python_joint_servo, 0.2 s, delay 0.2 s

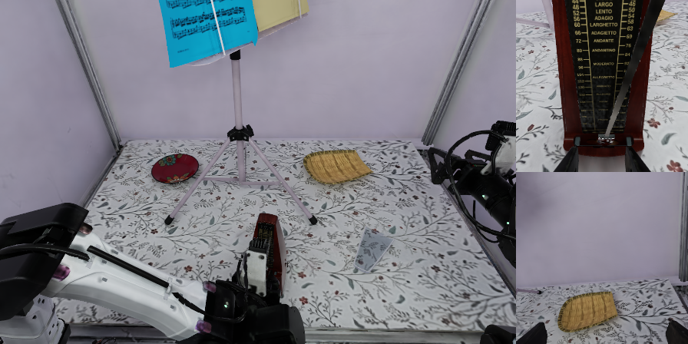R joints -5 50 25 26 -15 12, 335 -379 272, 98 18 1, 18 -96 -19, 91. L joints -89 109 62 -19 -62 -63, 158 21 93, 89 -18 -41, -19 -98 0, 37. Camera -177 10 653, 76 3 -65, 3 -100 -1
right.servo_j([-0.082, 0.872, 0.434, 0.453, -0.264, 0.205])
right.gripper.move(0.091)
left.servo_j([-1.549, 1.895, 1.085, -0.327, -1.083, -1.095])
left.gripper.move(0.037)

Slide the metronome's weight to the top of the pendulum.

left.servo_j([-1.514, 1.914, 1.056, -0.202, -1.056, -1.016])
